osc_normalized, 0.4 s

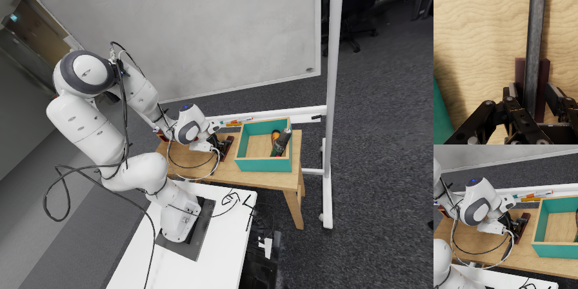R 318 -91 -7, -4 -7 -100, 14 99 -7, 39. Camera -149 -564 700, 51 51 -69, 30 -86 -41

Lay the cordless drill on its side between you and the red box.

[-0.002, 0.001, 0.093, 0.000, 0.000, 0.000, 0.10]
